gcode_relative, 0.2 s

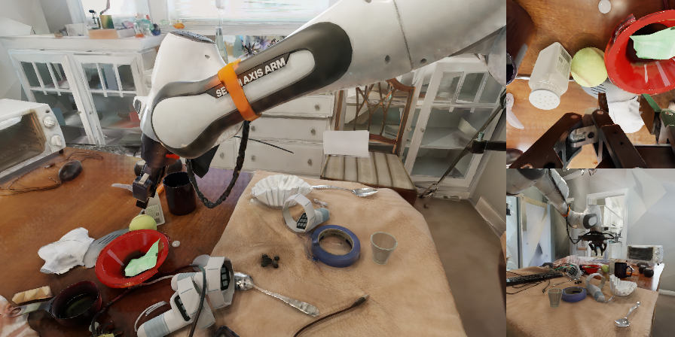R 834 238 151, 37 17 -91, -42 91 -1, 37. Camera 384 532 507, 45 -73 -51, -85 -52 -1

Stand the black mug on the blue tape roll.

G91 G1 X8.8 Y-25.9 Z2.9 A0.4 B-0.8 C2.1 S37.8
